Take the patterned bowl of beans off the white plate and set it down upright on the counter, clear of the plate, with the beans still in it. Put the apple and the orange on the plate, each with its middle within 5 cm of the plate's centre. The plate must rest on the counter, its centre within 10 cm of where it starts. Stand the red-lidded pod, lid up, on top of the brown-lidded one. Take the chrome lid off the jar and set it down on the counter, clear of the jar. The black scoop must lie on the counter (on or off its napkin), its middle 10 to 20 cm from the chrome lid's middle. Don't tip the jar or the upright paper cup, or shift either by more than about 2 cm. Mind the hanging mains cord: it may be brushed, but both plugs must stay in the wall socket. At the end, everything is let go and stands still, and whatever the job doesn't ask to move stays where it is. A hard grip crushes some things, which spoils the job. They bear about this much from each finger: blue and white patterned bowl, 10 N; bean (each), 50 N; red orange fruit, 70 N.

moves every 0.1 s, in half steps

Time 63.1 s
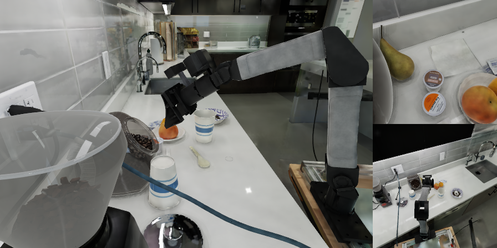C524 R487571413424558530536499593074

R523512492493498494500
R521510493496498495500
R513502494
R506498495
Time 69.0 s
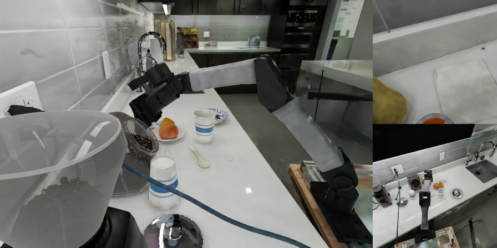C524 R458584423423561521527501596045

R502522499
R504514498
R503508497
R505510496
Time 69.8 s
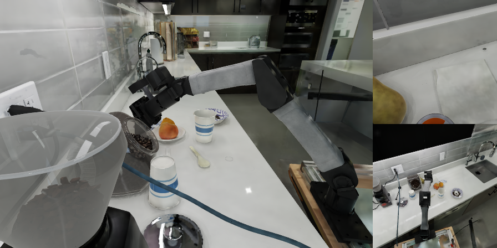C524 R457586423422560521526500597045

R506504495
R507504497
R506504495
R507504497
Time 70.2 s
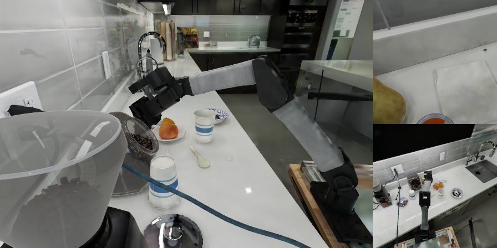C524 R457586423422559521525500597045

R507504497
R507504497
R506502495
R507504497
R505504498
R504502498
R504502498
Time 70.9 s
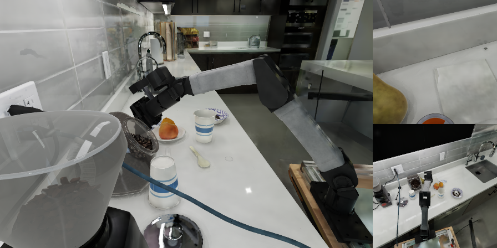C524 R458586423422560520525500597045

hold
hold
hold
hold
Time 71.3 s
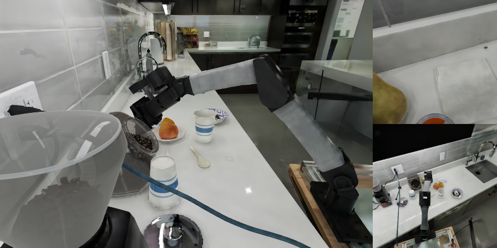C524 R458586423423560520525500597045

R500502500497500499530
R500502500497500499530
R500502500499500498528
R491492504502500504509
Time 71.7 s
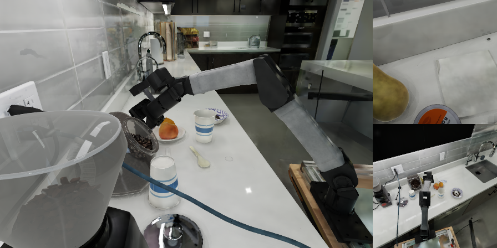C524 R460588421425564518525501597074

R484486507504500509500
R482484508504500509500
R484484507504500509500
R484484507504500509500
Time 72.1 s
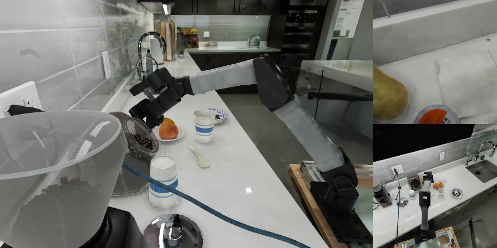C524 R460588422425564519525501597074

R485486507503500507500
R489490505502500505500
R493494503
hold
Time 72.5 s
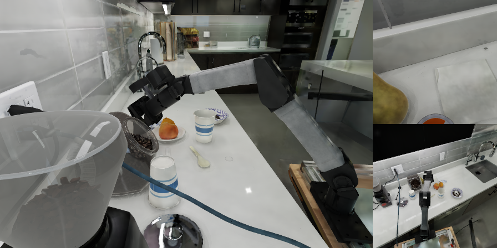C524 R458585423423560520525500597074

R502508499
R502510499
R502510499
R502510499
R502510499
R502508499
R502506499
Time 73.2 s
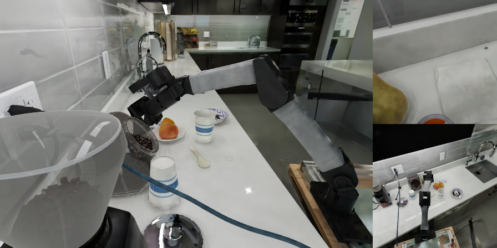C524 R458586423423560520525501597074

R502504499
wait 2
R515468495502500504500
R529434491503500507500
R543424489503500507500
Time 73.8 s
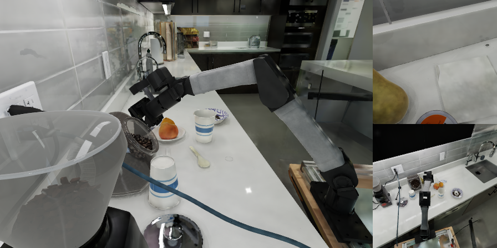C524 R459586422423561519525501597074

R550410489503500507500
R565398499506502508500
R582402507504502505500
R613412513502500499500
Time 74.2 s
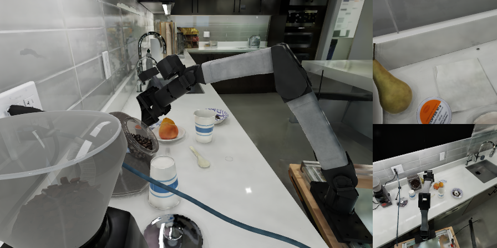C524 R467575422422559520526501597074

R632416520501500493500
R647420520502498490500
R650420517501496488500
R652446511499494483500
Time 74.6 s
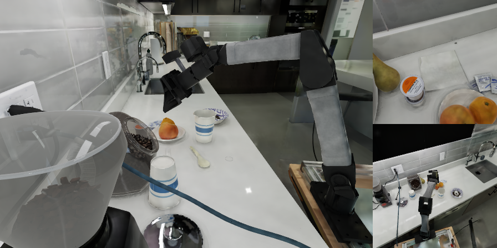C524 R487562429423560523529501596074

R651470509495492478500
R631508503490492474500
R613534498490492472500
R574532485490492478500
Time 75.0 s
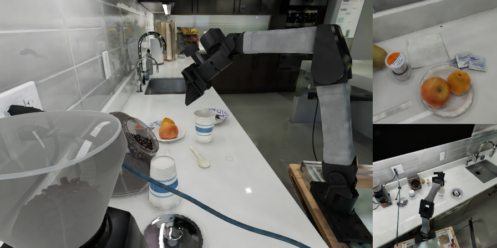C524 R504561435429567521530501595074

R546518475493492485500
R523500472499492494500
R516494477501492497500
R515492480501494497500
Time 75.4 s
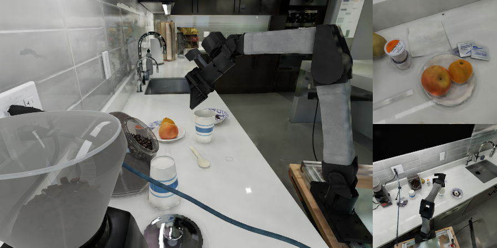C524 R507564433431571518528503596074

R513490481
R512490484
R508488488
R504492494
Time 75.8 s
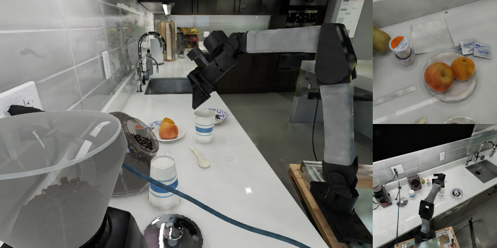C524 R509562431432571517526502596074

hold
R498504501
R498506501
R498506501
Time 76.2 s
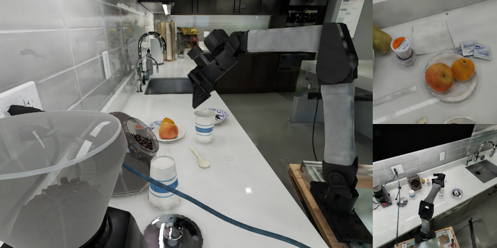C524 R509562431431571517526502597074

R498504501
R499504503
R499504503
R499504503
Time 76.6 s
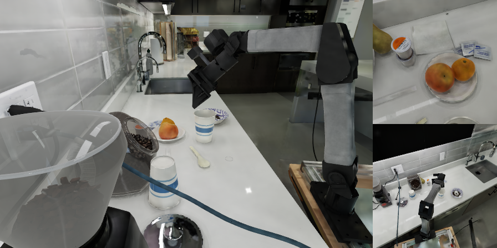C524 R509562431431571517526502597074

R499504503
R499504503
R499504503
R499504503
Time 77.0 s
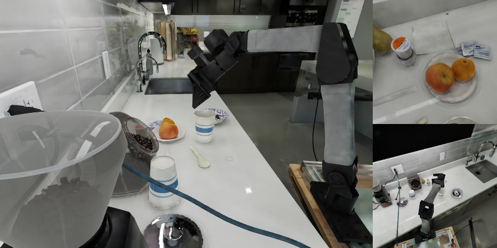C524 R509562431431571517526502597074

R501504502
hold
hold
hold
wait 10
done
